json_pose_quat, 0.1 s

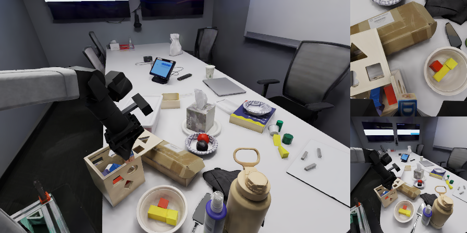R 297 60 195, 35 -14 -93, -31 -95 2, 26. Camera 135 -328 561, 60 60 -52, 69 -72 -4
{"arm": {"position": [0.297, 0.060, 0.195], "rotation": [0.041, 0.970, -0.153, 0.186], "gripper": 0.026}}

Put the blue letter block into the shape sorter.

{"arm": {"position": [0.271, 0.113, 0.195], "rotation": [0.015, 0.980, -0.050, 0.194], "gripper": 0.019}}
